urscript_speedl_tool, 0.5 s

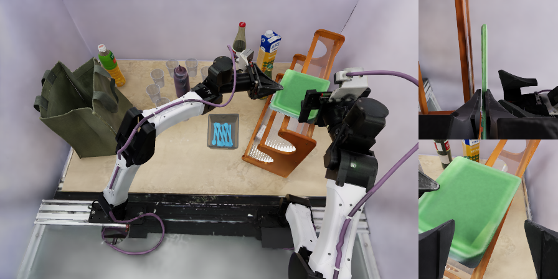R 311 522 391, 5 24 97, 100 -9 -3, 90. L 216 567 482, 99 -2 14, -2 -100 -2, 5. Camera 890, 0 89 46, 100 0 0

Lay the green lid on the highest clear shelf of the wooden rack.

speedl(in_tool([0.000, 0.000, 0.000, 0.00, 0.00, 0.00]), a=5) # right
rq_move(0) # right
speedl(in_tool([-0.006, -0.015, 0.023, 0.01, -0.01, 0.00]), a=5) # left
rq_move(255) # left
